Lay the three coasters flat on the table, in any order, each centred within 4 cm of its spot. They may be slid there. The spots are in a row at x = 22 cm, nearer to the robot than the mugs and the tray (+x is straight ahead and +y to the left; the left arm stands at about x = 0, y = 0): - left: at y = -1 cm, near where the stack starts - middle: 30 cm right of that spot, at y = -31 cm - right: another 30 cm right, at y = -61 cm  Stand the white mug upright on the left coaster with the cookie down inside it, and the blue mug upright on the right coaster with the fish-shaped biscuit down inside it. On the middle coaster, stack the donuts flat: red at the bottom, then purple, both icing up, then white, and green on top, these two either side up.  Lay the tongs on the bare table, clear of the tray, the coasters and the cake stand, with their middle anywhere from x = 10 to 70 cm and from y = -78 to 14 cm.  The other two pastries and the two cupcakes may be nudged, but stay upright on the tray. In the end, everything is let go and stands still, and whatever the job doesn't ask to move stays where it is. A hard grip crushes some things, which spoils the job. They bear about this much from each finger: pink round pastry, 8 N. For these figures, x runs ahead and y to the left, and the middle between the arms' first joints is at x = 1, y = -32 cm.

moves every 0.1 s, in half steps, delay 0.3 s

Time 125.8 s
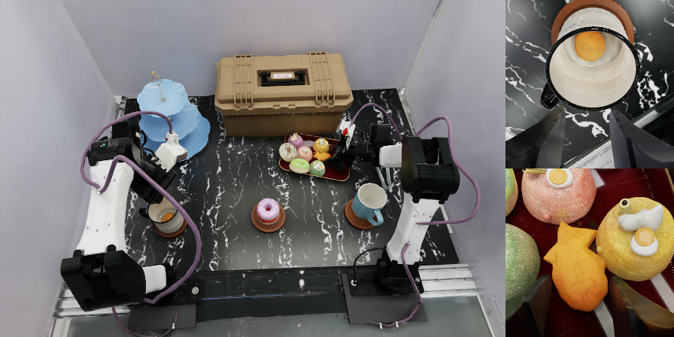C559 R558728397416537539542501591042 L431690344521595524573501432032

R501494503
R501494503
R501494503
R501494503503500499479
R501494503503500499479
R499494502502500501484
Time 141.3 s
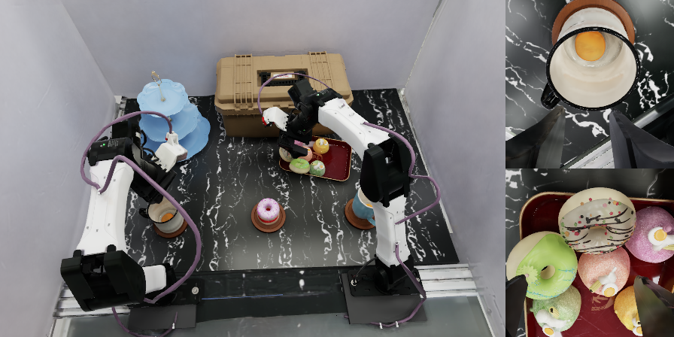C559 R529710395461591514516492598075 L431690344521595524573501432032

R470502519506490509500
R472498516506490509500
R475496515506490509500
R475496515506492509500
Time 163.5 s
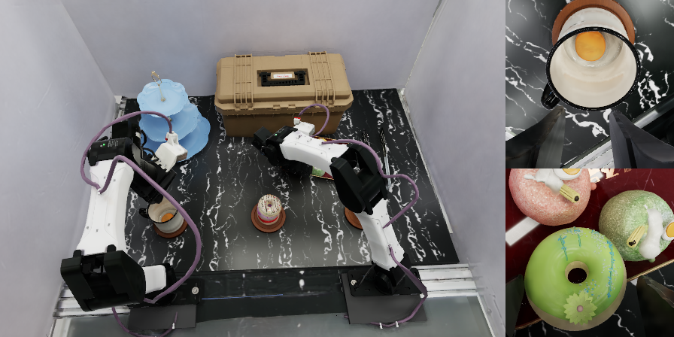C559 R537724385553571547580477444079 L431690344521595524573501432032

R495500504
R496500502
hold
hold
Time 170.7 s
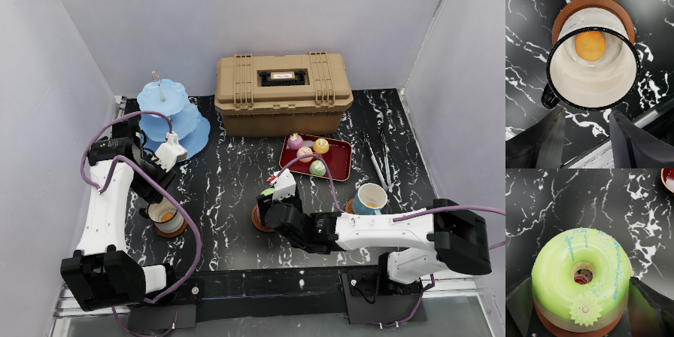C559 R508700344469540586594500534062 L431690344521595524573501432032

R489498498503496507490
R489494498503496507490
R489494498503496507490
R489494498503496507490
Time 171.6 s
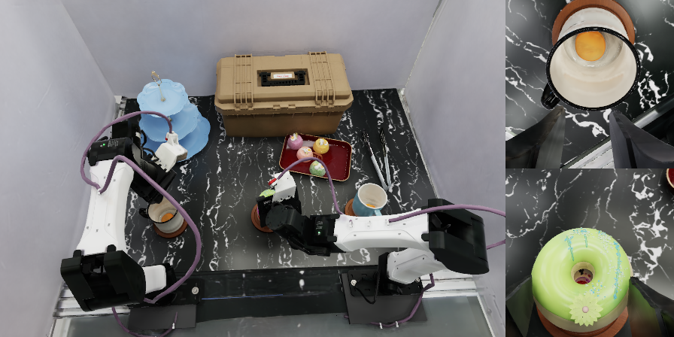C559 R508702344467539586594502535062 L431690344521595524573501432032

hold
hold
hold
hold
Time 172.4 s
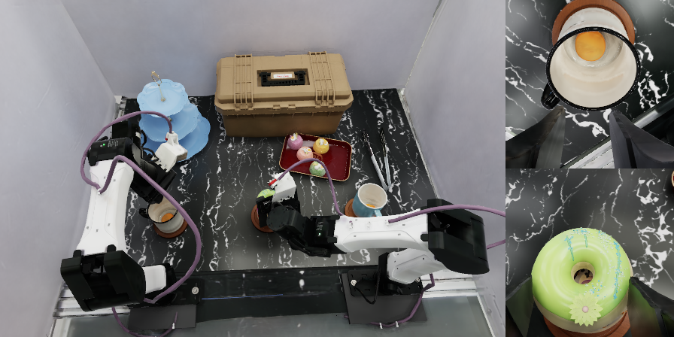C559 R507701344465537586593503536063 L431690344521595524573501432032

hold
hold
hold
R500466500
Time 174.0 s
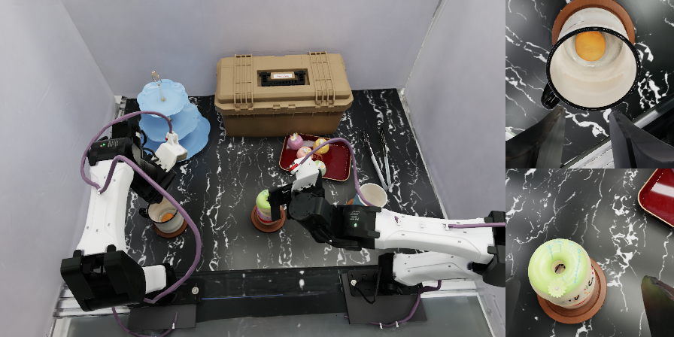C559 R517681341464538585593504537085 L431690344521595524573501432032

R497494505
hold
hold
hold
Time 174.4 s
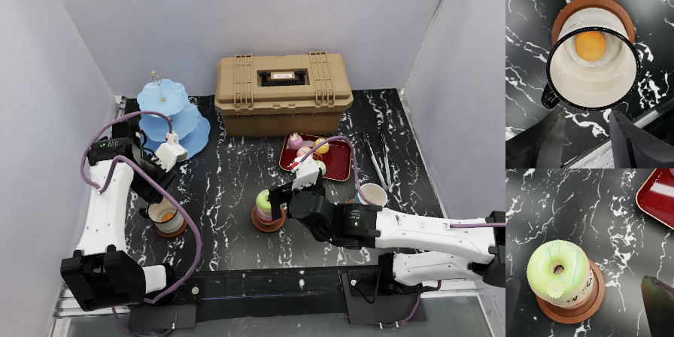C559 R517680342465538586593503537085 L431690344521595524573501432032

hold
hold
hold
hold
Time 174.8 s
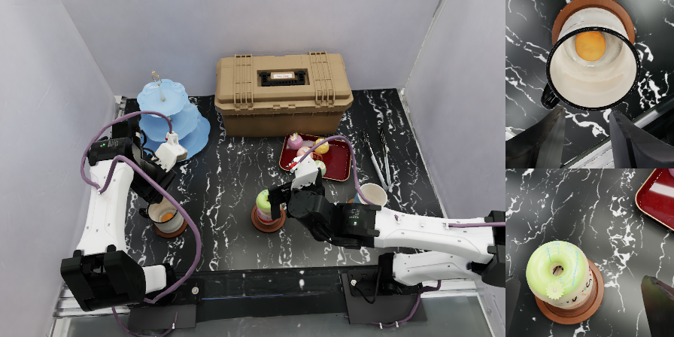C559 R517680342465538586593503537085 L431690344521595524573501432032

hold
hold
hold
hold
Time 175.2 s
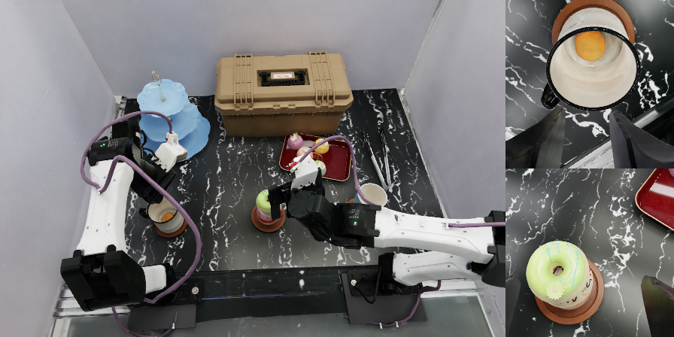C559 R517680342465538586593503537085 L431690344521595524573501432032

hold
hold
hold
hold
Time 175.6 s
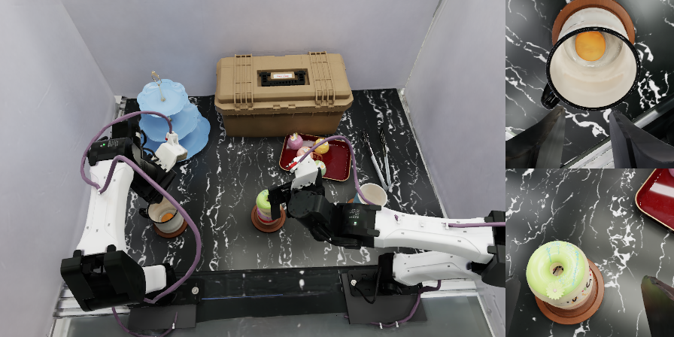C559 R517680342465538586593503537085 L431690344521595524573501432032

hold
hold
hold
hold
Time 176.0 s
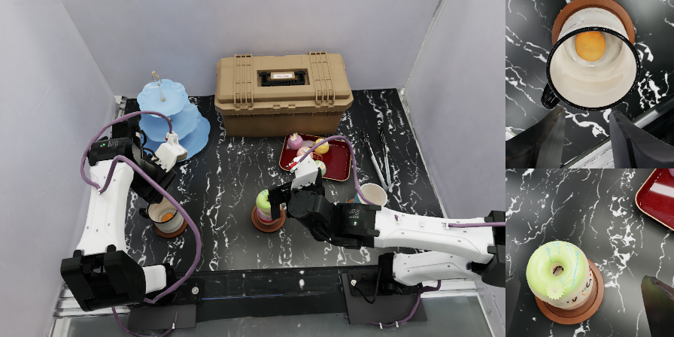C559 R517680342465538586593503537085 L431690344521595524573501432032

done
